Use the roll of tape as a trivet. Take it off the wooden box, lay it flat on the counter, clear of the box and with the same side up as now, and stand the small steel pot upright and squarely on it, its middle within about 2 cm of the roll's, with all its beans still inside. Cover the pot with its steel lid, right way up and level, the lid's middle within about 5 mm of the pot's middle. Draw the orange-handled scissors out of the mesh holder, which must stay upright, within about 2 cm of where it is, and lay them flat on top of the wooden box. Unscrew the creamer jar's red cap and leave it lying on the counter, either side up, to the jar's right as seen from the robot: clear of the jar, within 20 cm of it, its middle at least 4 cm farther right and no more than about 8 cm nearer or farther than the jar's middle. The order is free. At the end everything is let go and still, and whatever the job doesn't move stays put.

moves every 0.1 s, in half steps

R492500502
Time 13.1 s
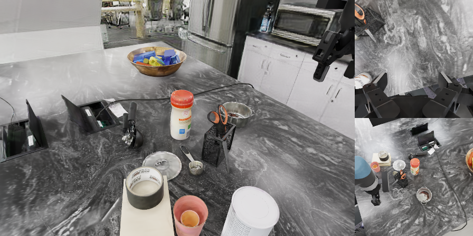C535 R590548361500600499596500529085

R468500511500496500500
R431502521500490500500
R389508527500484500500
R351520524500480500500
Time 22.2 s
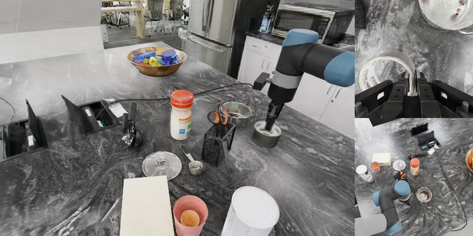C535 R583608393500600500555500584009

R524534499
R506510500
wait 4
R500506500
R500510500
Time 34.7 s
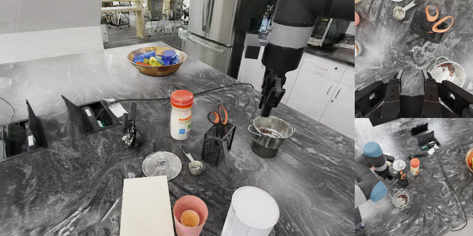C535 R555567360501600502520497598030

R459444468500476502500
R479472485498488500500
R490486492
R498498498
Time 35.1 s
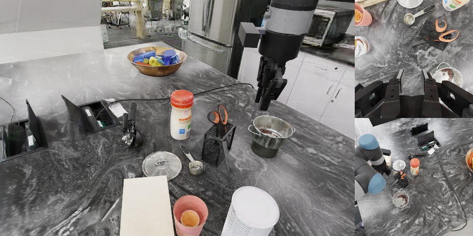C535 R551562357501600502513498599030

hold
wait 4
R488504502500498500500
R462516512500490500500
R423534523500480500500
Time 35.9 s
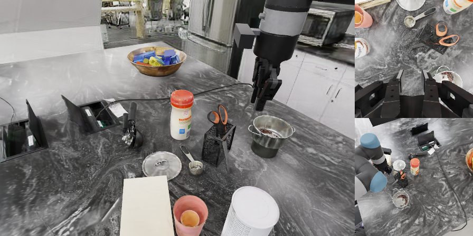C535 R549563357501600502511498599030

R385558531500470500500
R355584532498464500500
R339610529498460500500
R333630521498456500500
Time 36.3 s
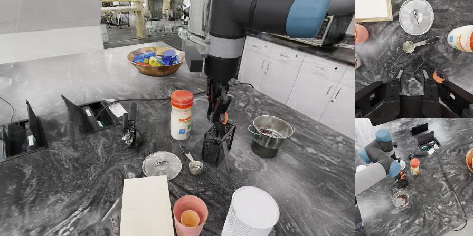C535 R521579363500600501487499599030

R340646511500456500500
R356650502498460500500
R382642493498466500500
R409616490498472500500
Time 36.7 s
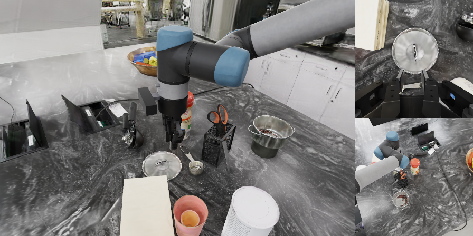C535 R499602364500600500466500594030

R444578490500482500500
R476536497500492500500
R494510500
hold
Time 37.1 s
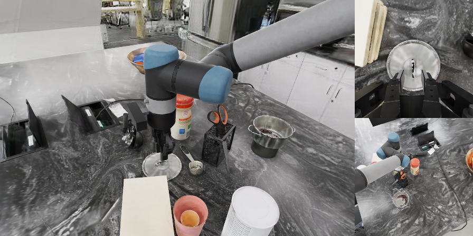C535 R492612363500600500458500591030

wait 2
R500506500
R500510500
R502520500
R502526500
R504532500
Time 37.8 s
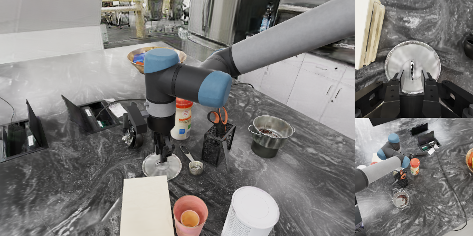C535 R491615363500600500458500591030

R502530500
R504528500
R504526500
R504520500
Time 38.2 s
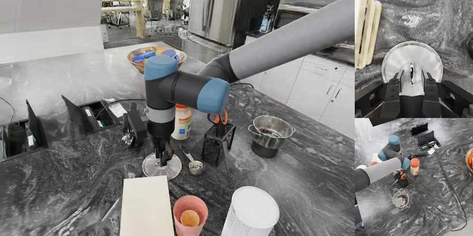C535 R491619363500600500458500591030

R504516500
R504510500500500500470
R504508500500500500470
R504506500500500500471
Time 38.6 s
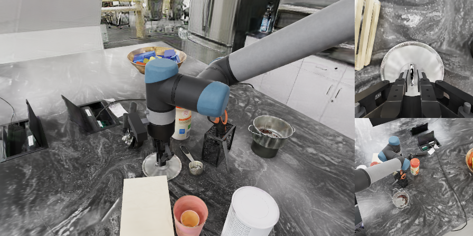C535 R491620363500600500458500591009

R504504500500500498485
R504504500
R504504500
R504494500
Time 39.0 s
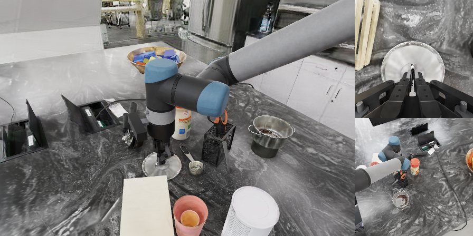C535 R491620363500600500458500591004

R504484498
R504454500
R500428500
R498394502
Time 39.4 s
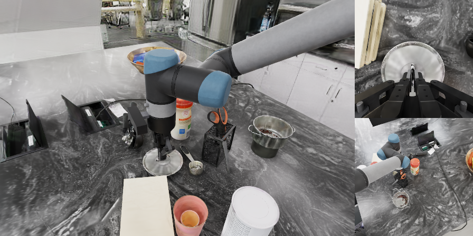C535 R492612362501600500458501591004

R498380502
R508372506500506502496
R518374507500510502496
R539382512500520502496
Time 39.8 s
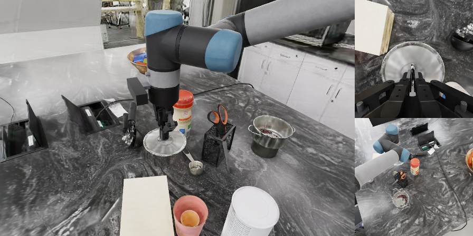C535 R493595363501600499460501592004

R553386516502526502496
R569394521502536502496
R577398521502538500496
R583402523500540500496
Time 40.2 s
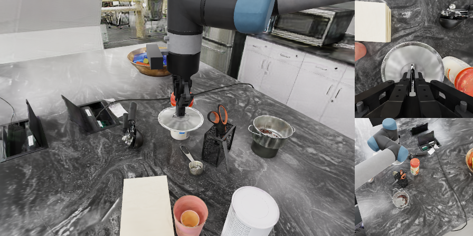C535 R505574366500600500481500598004

R585404521500540500496
R585404523500540502496
R585404521500540500496
R585404523500540500496
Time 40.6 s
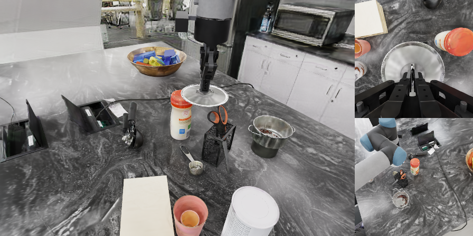C535 R520558370500600500506500600004

R585406521500540500496
R569422517502532500496
R553440512500524500496
R526468507500514500496
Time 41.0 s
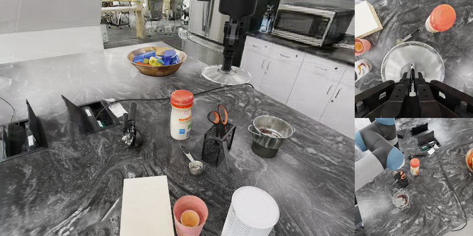C535 R531545372501600500524500597004

R514482503500506502496
R502494502
R504494500
R502494502
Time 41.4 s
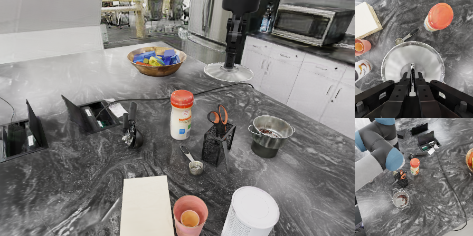C535 R532544373500600500525500597004

R502494502
hold
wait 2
R510508508500502500496
R535536525500508500496
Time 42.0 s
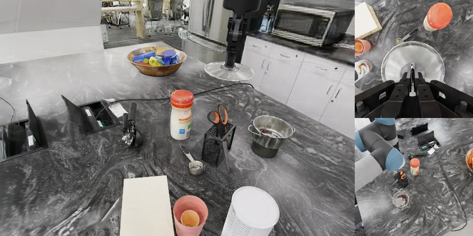C535 R533545374500600500526500597004

R572574547500516500496
R611608559500524500496
R639630558500528500496
R654642546500530500496
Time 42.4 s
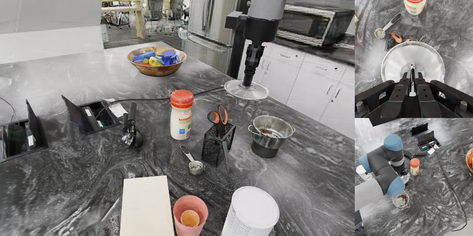C535 R553564383500600500540500592004

R655640526500528500496
R642626508500526500496
R616602495500520500496
R576566493500514500496
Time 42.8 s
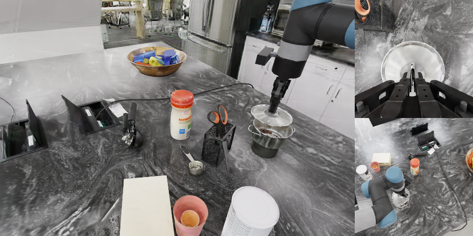C535 R577585385500600500553500584004

R534530493500506500496
R508508498
hold
hold
R500504498
R500504498
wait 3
R500506498
R500510498
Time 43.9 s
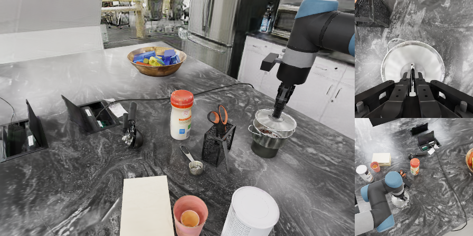C535 R579588385500600500555500584004

R500518500
R500524500
R500526500
R500522500
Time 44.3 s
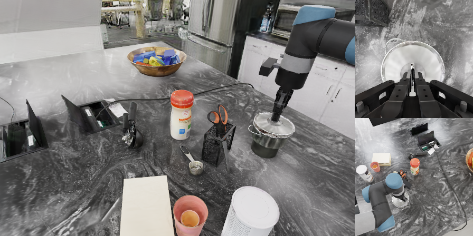C535 R579592385500600500555500584004

R500514500
R500510500
R500506500
hold
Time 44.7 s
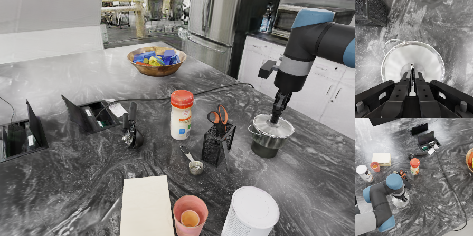C535 R579593385500600500555500584004

R500502500500500500522
R500502498500500500522
R500502498500500500522
R502502498500500498512
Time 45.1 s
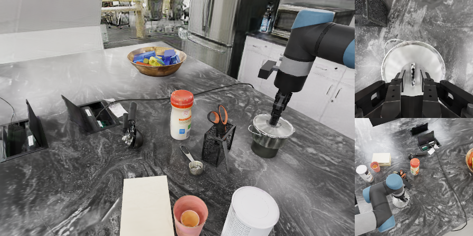C535 R579593385500600500555500584025

R500476500
R500450500500500500500
R494444502508504512540
R492458502519508521540
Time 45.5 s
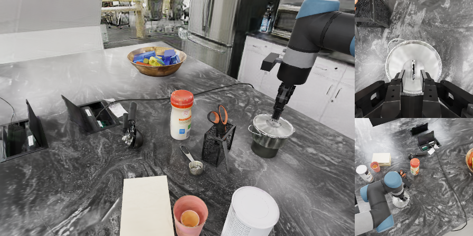C535 R579587385497600502556500583032

R488476502525512529540
R488480502527512529540
R488484502527512529536
R488484502527512529524
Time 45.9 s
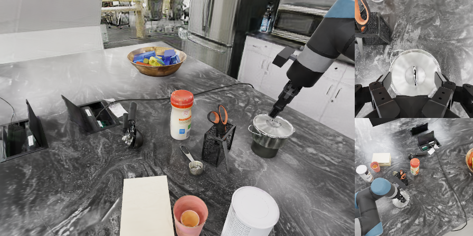C535 R577584385480596520562497578078

R490486500527514529512
R490486500527514531500
R490484500527512529500
R490484502525512529500
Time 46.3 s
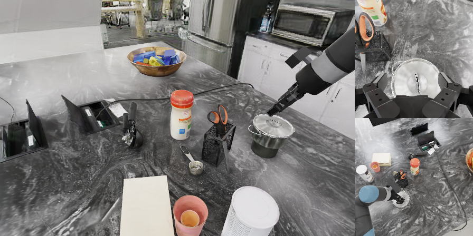C535 R575582385466586537569496573085

R492486502521510523500
R494490500515508519500
R496494500508504510500
hold
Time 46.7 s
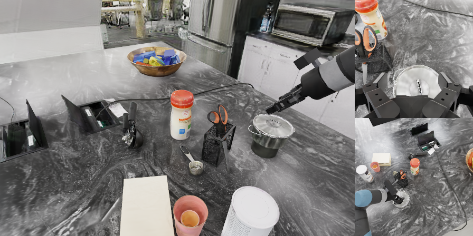C535 R574581385459579546572497569085

hold
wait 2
R492498502
R468496505506502502500
R432492509512506504500
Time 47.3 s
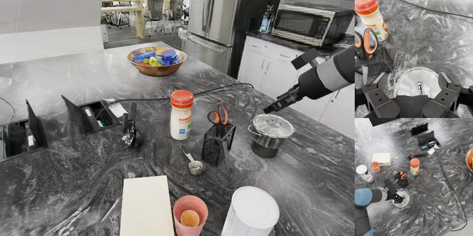C535 R572580385459579547572497569085

R398490504518510509500
R374490491521512515500
R363494472523512523500
R366500455519510527500
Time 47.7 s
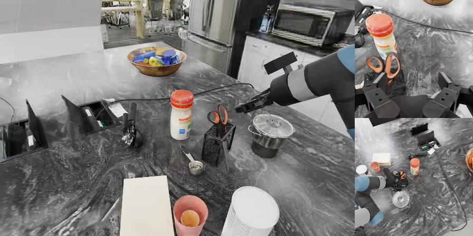C535 R549579383456567560578495563085

R390504450515508525500
R428504461509506518500
R467500479504504508500
R490496494
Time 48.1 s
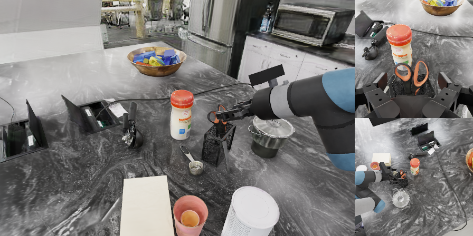C535 R538581377452559565580500560085

R496496500
R496496502
R496494502
R496494502
R496496500
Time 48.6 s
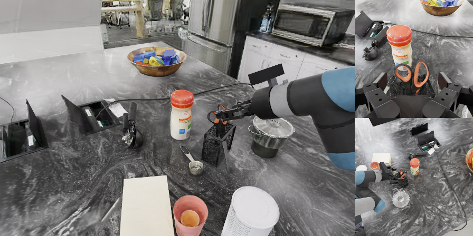C535 R537580377452559565580500560085

hold
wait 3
R498504502
R498510504500498500500
R494518508500496500500
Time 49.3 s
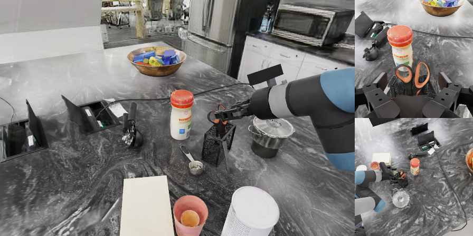C535 R537581377451559565580500560085

R492522510500494500500
R491526512
R491526512500496500500
R491524514
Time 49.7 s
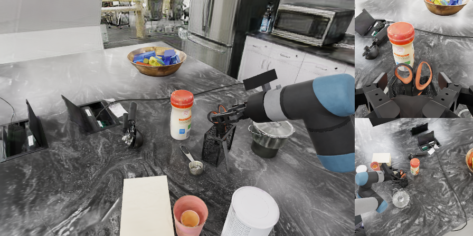C535 R535585379450559563578500562085

R491522516
R489516516
R489516516
R489514514
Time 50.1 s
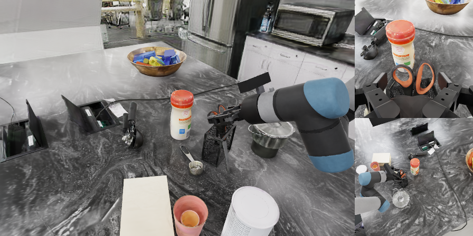C535 R533588381449559563578500563085

R491514516
R493510512
R496508510
R498504504
